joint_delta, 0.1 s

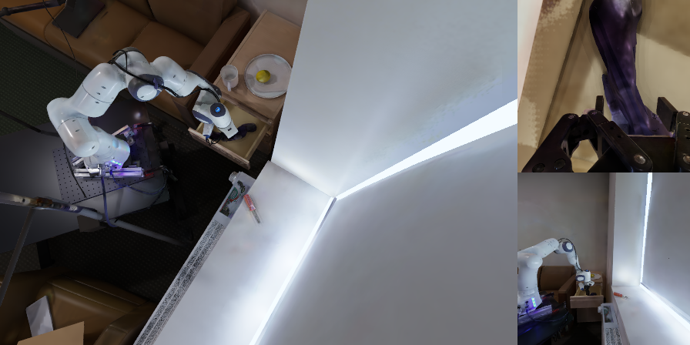R joints 17 60 -12 -108 54 165 -14, 557 -4 -129, 5 5 -100, 46 88 7, 65. Camera 535 -617 1452, 7 21 -98, 95 -32 0

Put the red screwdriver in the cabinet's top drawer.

R502497497499498497503499
